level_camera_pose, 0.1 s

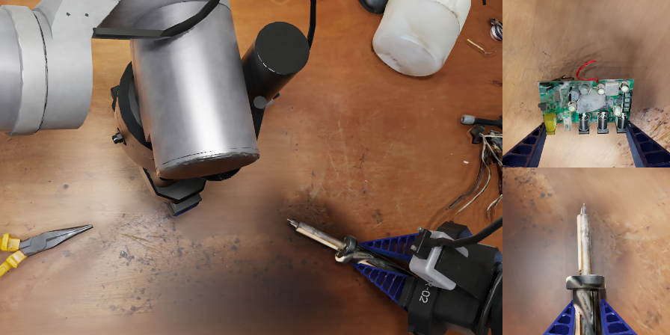R 279 665 42, -64 71 29, 41 0 91, 22. L 36 656 137, 1 100 1, 48 1 -88, 67. Camera 689, 21 96 20, 98 -22 0
R570666260436571529541500591022 L509664284501600501548501412067

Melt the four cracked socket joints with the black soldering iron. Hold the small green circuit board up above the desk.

R570667260436571529541500591000 L509666284501600501548500412055
